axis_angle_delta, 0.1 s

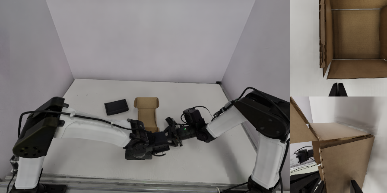R 236 -72 49, -4 90 -43, 1 -43 -90, 30. L 161 27 61, 40 4 -91, 3 -100 -3, 0. Camera -172 1 675, 75 1 -66, 2 -100 1

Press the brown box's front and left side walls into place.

right rotation: -0.58 -0.26 0.78 0.1; gripper: 3.0
left position: 0.3 -0.2 0.1; rotation: -0.96 0.12 -0.25 0.4
